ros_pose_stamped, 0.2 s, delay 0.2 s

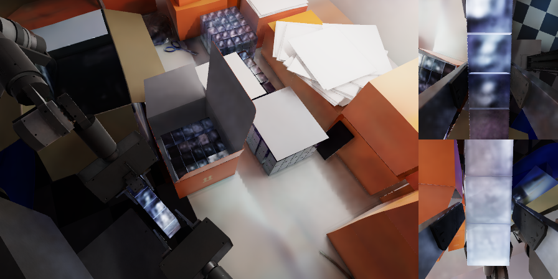R 281 -61 231, 0 93 -37, -100 0 0, 64. L 282 43 271, 0 -34 -94, -100 0 0, 43. Camera 266 -227 958, 33 33 -89, 71 -70 0
right_pose: {position: {x: 0.2810, y: -0.0612, z: 0.2312}, orientation: {x: -0.585, y: 0.587, z: 0.395, w: 0.397}}
right_gripper: {position: 0.0640}
left_pose: {position: {x: 0.2817, y: 0.0433, z: 0.2711}, orientation: {x: 0.697, y: -0.697, z: 0.120, w: 0.122}}
left_gripper: {position: 0.0431}

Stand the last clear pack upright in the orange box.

right_pose: {position: {x: 0.3454, y: -0.1420, z: 0.2372}, orientation: {x: -0.523, y: 0.677, z: 0.326, w: 0.403}}
right_gripper: {position: 0.0228}
left_pose: {position: {x: 0.3039, y: 0.1149, z: 0.3026}, orientation: {x: 0.791, y: -0.587, z: 0.138, w: 0.102}}
left_gripper: {position: 0.0299}
